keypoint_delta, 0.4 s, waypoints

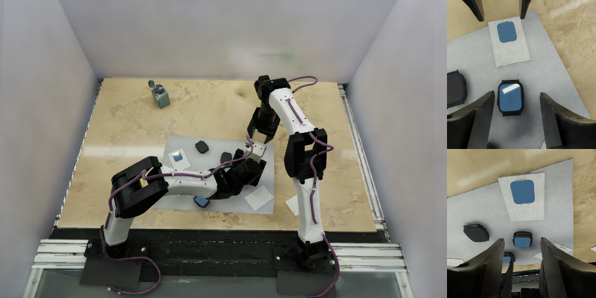R 148 881 556, -4 100 1, 92 3 -39, 48. L 112 897 447, 41 50 76, 88 0 -48, 55. Camera 966, 2 86 50, 100 -2 0

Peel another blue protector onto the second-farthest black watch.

R514512534495498503492502522 L518493580490492504549491482
